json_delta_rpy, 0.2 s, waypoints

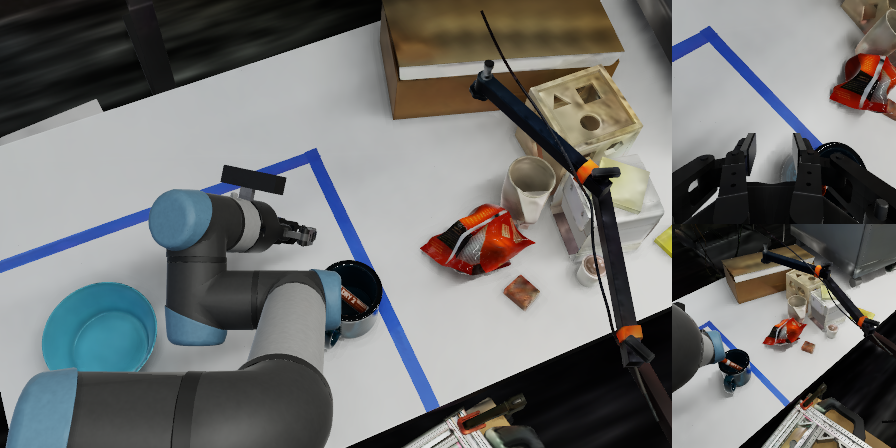R 424 -162 144, 15 -57 -81, -70 -63 32, 34. Camera -128 6 1235, 44 -19 -88, -39 -92 0

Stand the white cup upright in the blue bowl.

{"arm": {"position": {"x": -9.2, "y": -79.9, "z": 2.3}, "rotation": {"roll": -1.7, "pitch": -5.7, "yaw": -2.8}}}
